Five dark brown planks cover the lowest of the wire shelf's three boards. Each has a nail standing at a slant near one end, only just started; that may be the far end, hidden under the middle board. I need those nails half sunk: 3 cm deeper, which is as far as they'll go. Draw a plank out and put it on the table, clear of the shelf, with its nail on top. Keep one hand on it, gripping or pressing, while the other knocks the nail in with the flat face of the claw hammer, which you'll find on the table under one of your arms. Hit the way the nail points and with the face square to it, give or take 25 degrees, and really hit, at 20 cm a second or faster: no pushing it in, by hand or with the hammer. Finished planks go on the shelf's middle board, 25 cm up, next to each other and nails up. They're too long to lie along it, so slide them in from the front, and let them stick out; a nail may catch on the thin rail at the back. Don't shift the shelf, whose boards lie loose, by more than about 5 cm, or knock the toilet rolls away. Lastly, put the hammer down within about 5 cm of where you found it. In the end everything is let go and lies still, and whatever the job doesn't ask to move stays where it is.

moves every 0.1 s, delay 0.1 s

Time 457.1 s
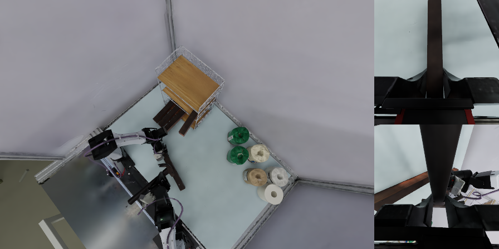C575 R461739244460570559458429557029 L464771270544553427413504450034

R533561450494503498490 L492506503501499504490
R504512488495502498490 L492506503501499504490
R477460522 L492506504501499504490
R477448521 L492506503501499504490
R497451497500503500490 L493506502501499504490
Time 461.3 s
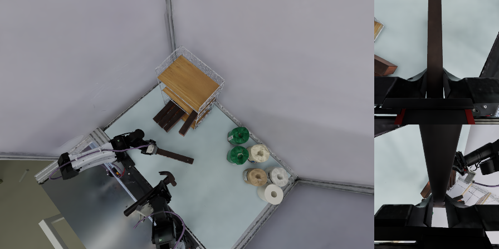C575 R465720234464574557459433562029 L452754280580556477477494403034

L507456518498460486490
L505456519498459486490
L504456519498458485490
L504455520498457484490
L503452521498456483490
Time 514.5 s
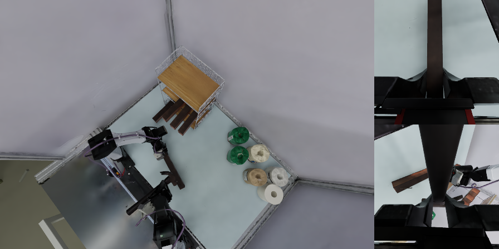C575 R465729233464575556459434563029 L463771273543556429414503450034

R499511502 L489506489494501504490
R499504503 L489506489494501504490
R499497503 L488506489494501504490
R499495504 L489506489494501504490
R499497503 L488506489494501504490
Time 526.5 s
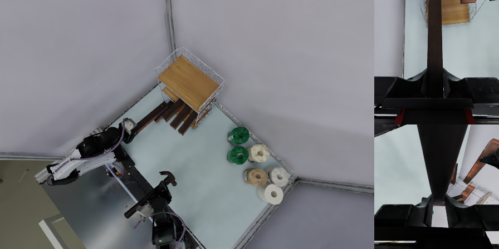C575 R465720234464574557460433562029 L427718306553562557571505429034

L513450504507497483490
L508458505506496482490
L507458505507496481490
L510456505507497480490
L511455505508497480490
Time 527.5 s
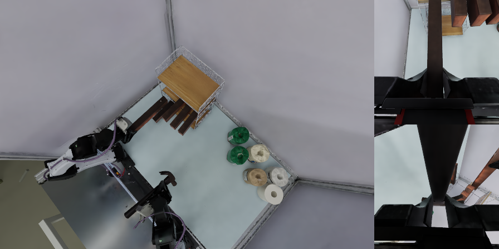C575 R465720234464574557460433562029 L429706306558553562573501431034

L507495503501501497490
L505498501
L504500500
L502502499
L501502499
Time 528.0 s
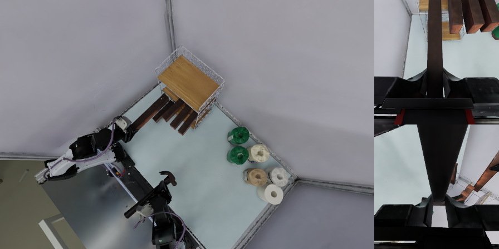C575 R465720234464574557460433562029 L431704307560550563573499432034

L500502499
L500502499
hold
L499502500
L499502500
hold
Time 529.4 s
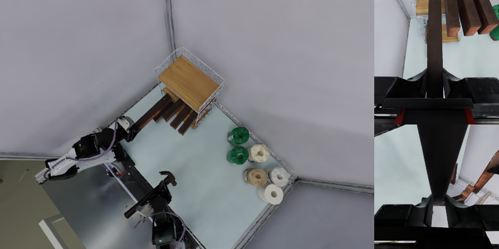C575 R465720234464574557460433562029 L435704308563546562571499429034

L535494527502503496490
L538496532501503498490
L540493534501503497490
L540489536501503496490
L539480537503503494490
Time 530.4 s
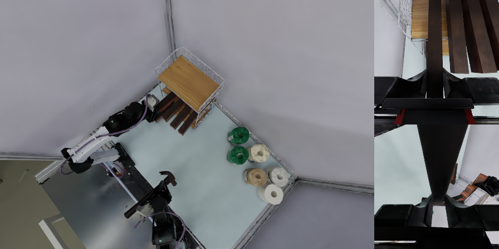C575 R465720234464574557460433562029 L460708334560554560571499430034

L524490515
L518491512499501499490
L516490511500501498490
L514493511502500497490
L512497511503500496490
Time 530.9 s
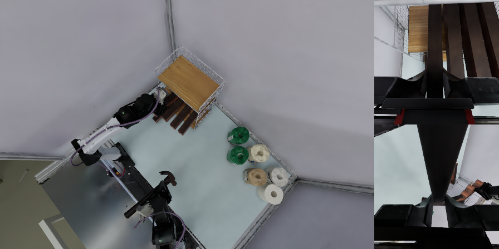C575 R465720234464574557460433562029 L469708341559556558571499429034

L506504509503499497490
L502511508503498498490
L500512506503498499490
L499508503
L497503500
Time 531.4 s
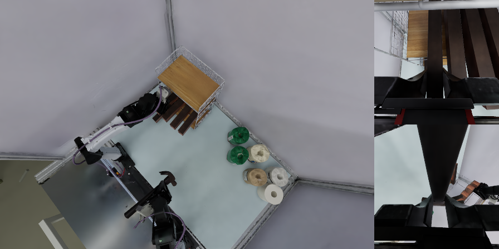C575 R465720234464574557460433562029 L472711344560552560571499430034

L496502499
L496501498
L496501498
L495501497
L495500497
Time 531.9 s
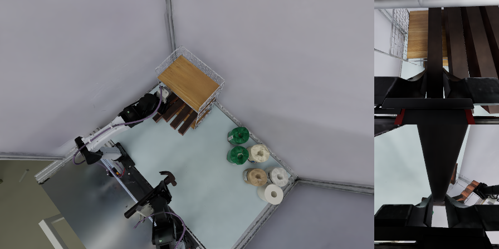C575 R465720234464574557460433562029 L472711345560551561572499430034

L496500497
L497500497
L497500497
L497500497
L498500498
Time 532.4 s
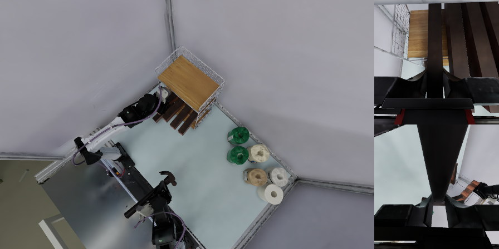C575 R465720234464574557460433562029 L472711345560552562572499431034

hold
hold
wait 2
L501501499499500500514
L501501499499500500507
L501501499499500500507
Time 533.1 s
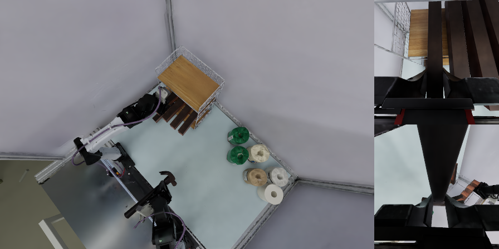C575 R465720234464574557460433562029 L471711344560551562572500431038

L501503499
L501507499
L501508500498500502500
L501507500498500502500
L497501497497500503500
L493494493495500505500
L489484489496500504500
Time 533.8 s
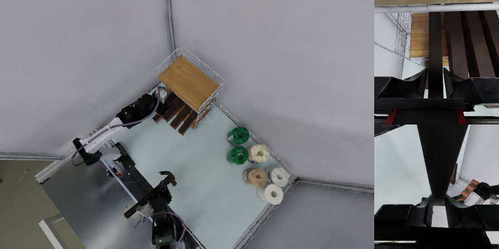C575 R465720234464574557460433562029 L471708344560550562572499431041

L487479487497500504500
L475490475497499504500
L465497463497499503500
L455502452497499503500
L451506446497499503500
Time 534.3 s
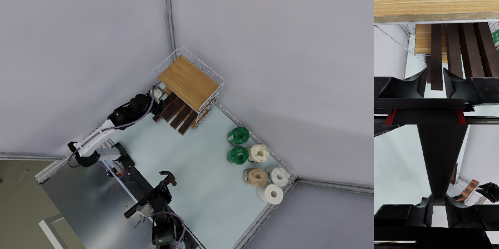C575 R465720234464574557460433562029 L465700338560550562572500431041

L454512451497500502500
L458521456497501503500
L463539479497501503519
L468552498498500503519
L476566516498498503514
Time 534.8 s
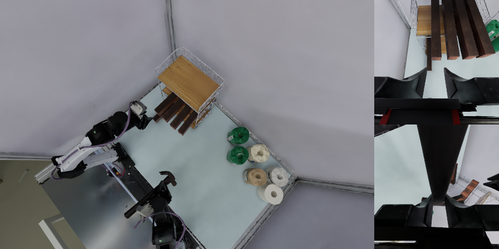C575 R465720234464574557460433562029 L447700322562547563572498431052

L485569525500498502500
L499568522502500499487
L507565519504502497487
L512563514504503496490
L513562513504503496500
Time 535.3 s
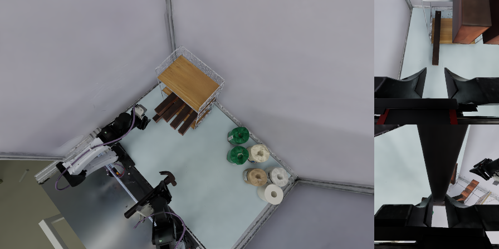C575 R465720234464574557460433562029 L440730329555553565577499436047

L513551512504502497500
L513543512503502498500
L514530514503502498500
L514524514503502498500
L511527511500502500500
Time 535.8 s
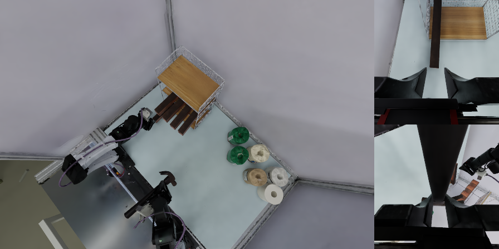C575 R465720234464574557460433562029 L443749332556552565576499435047

L507532507498502502500
L503526503498502502500
L500519500
L499510498
L499509498
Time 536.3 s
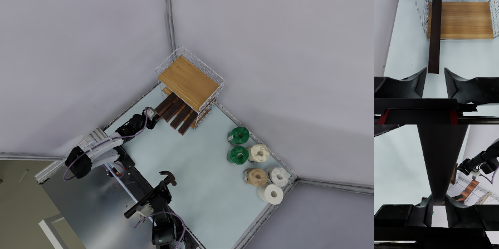C575 R465720234464574557460433562029 L446755335555553564576499435047

L498511497
L497512496
L497511496498501502500
L498508497
L500503499
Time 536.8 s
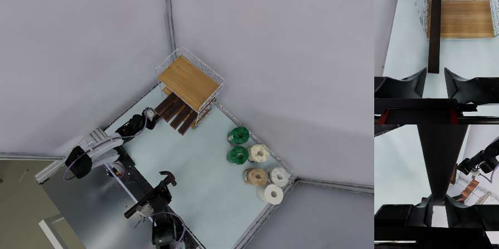C575 R465720234464574557460433562029 L446757335556553563575499434047

hold
hold
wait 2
L505500508501500499500
L510500517502500498500
L513503521503500498500
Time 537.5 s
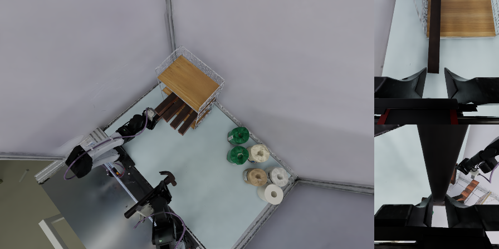C575 R465720234464574557460433562029 L446758335556554563575499434047

L515501523504500497500
L518496522505501496500
L520495523505501495500
L523494526505502496492
L526494528505503496492
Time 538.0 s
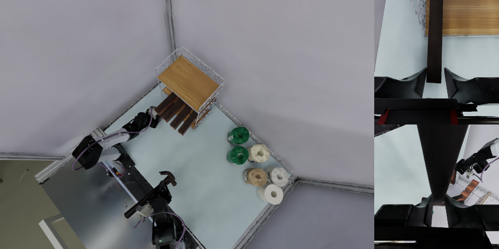C575 R465720234464574557460433562029 L449767339555557561575499434046

L524493528505503496495
L521492525505502496500
L518493522504501496500
L517494520503500497500
L514492517503500497500
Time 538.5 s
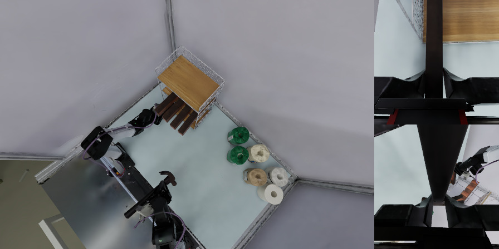C575 R465720234464574557460433562029 L454771345556557560573499432039

L511489513503500497500
L509486511504500497500
L509485511504500497500
L508485511504500497500
L508485511504500497500
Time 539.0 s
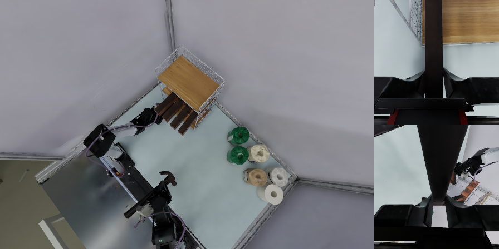C575 R465720234464574557460433562029 L455772346556558559573499432039

L507487509503500497500
L504491506502499498500
L500499501
L498503499
L498503499
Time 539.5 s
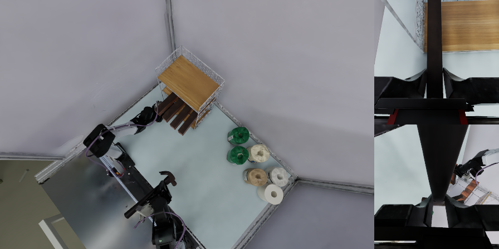C575 R465720234464574557460433562029 L458768349558554561573499432039

L498503499
L498503499
L498503499
L498503499
L498503499
L498503499
L498503499
L499502498
L499502498
L499502498
L499502498
L500502498
L500501498
L500501499500501500460
L500501499500501500460
L500500499500501500468
L500500500500500500467
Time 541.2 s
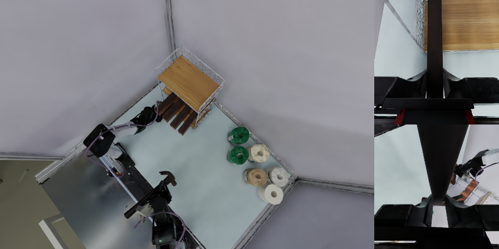C575 R465720234464574557460433562029 L457768349557554561573499432034

L499500500500500500467
L499496499501500499490
L499492499
L496487496502500498490
L494482493503500498490
L488479485503500498490
L485475482503500497490
L475479470503500498490
L468483460503501498490
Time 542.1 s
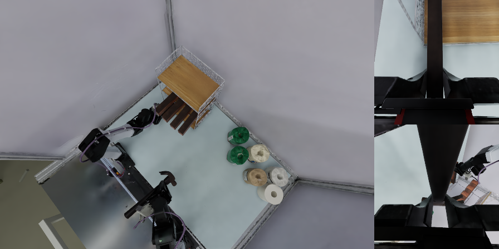C575 R465720234464574557460433562029 L452767343556557560573499432034

L464486450503504497490
L465488445503507497490
L485485446505519495490
L504483447506531493490
L522481453506540492490
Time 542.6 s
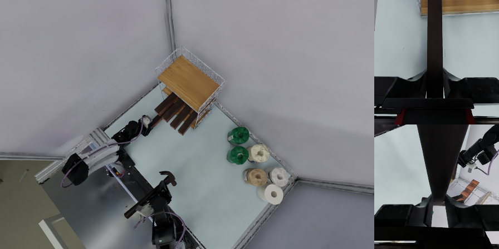C575 R465720234464574557460433562029 L437767323559558556569498428033

L530479456507545491490
L532479459507547490490
L531478460507548489490
L529477462507548489490
L530475462507548488490
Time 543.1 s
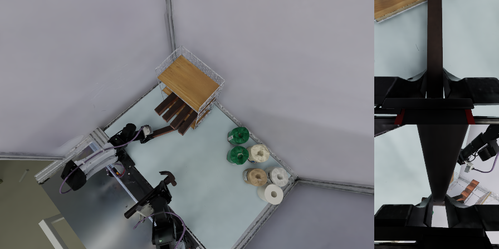C575 R465720234464574557460433562029 L441768306578558522531494405034

L531471464508548487490
L532468465508549485490
L531469463507549485490
L530471459504550485490
L528472456502550485490
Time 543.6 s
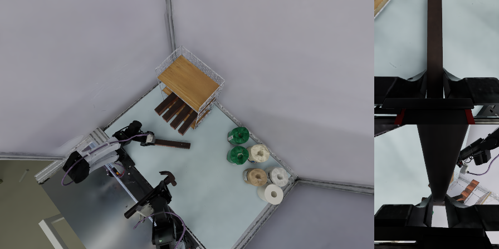C575 R465720234464574557460433562029 L447768294579559482483493402034

L526473454500549485490
L525474452498549485490
L524474449496548486490
L525475450494545487490
L525475451492541488490
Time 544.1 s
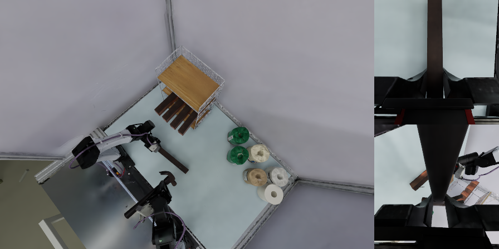C575 R465720234464574557460433562029 L454767282558560445434495425034

L522480460491531489490
L519486468491521490490
L513492476491511491490
L511495481492506492490
R500507502502500500490 L510498484492503492490
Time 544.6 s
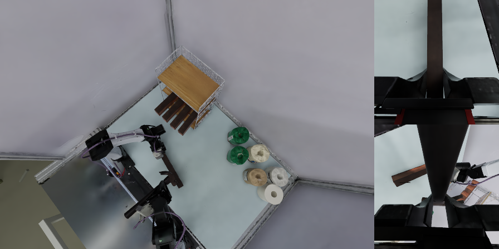C575 R465720234464574557460433562029 L459769274540560431415497448034

R499515504503500501490 L507503485492502494490
R500522504503500501490 L501508483492502497490
R500521502503500501490 L497510483492502500490
R500515500504500501490 L496507484493502500490
R500512499504500501490 L495505486494502501490
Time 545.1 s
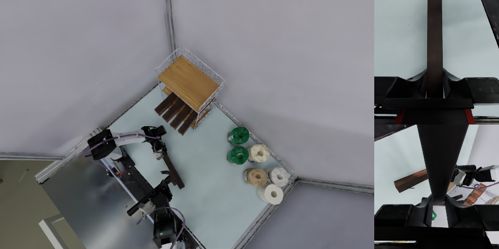C575 R465730233465577554459436565029 L462772273543557430414501448034

R500503500505500501490 L495505486494503501490
R500497501505500501490 L494505487495503502490
R499491502505500501490 L494505487495503502490
R499489502505500501490 L493505487495503502490
R500490501504500501490 L493505488495503502490
